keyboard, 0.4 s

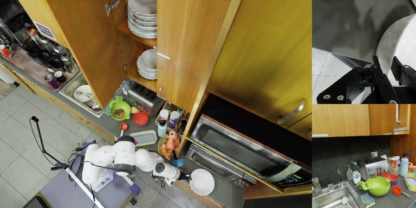R 254 1507 199, 67 74 -10, 74 -68 -4, 25. Camera 1566, 0 87 50, 100 0 0

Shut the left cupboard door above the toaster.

> r1 x1
